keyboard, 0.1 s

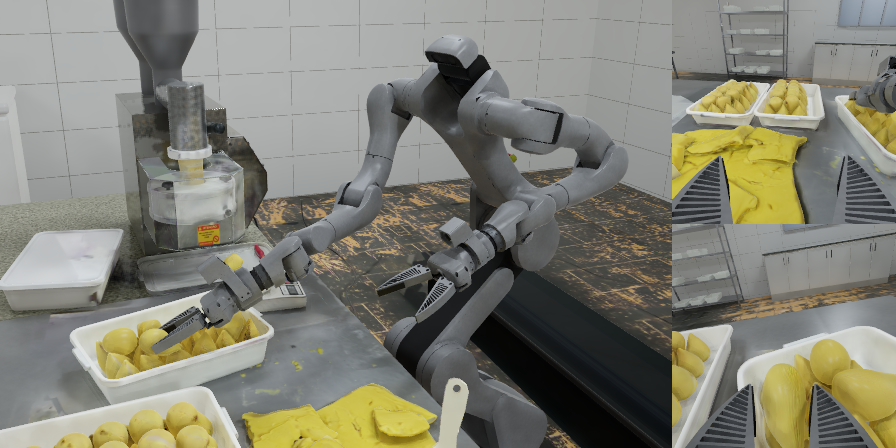R -375 747 1326, -84 42 -35, -31 15 94, 60. L 130 653 1313, -79 35 -50, -54 -1 84, 119. Base. Camera 865, 0 34 94, 100 0 0

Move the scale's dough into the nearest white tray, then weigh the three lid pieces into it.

R> d9 r12 w3 z2
